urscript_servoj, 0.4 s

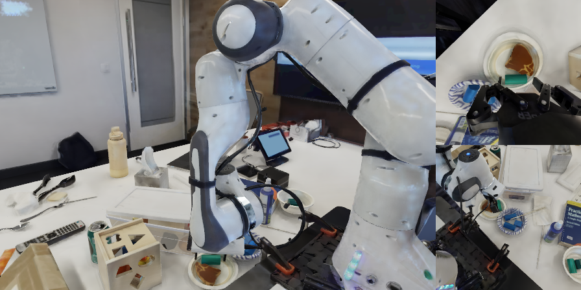R joints 23 51 5 -143 33 205 35, 384 114 29, 18 -8 -98, 66 75 6, 83. Camera -105 556 632, 69 -65 -33, -68 -74 3
servoj([0.4025, 0.8929, 0.0857, -2.4926, 0.5716, 3.5731, 0.6189])
rq_move(13)

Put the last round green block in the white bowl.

servoj([0.4100, 0.9065, 0.0842, -2.4911, 0.5682, 3.5958, 0.6284])
